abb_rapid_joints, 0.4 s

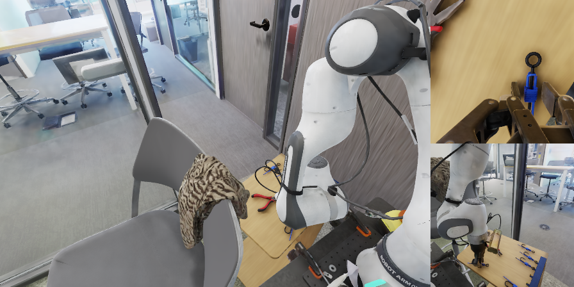R joints -11 38 19 -164 30 202 -144, 277 27 43, 0 3 -100, -87 -49 -2, 31. Camera 70 435 840, 65 -35 -67, -54 -83 -9
MoveAbsJ [-10.9,37.8,18.9,-163.7,29.6,202.4,-144.0], vmax, fine, tool0;
g_MoveTo 31.4;

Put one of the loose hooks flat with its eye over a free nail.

MoveAbsJ [-11.0,37.3,19.1,-163.9,29.7,202.2,-144.1], vmax, fine, tool0;
g_MoveTo 0.2;
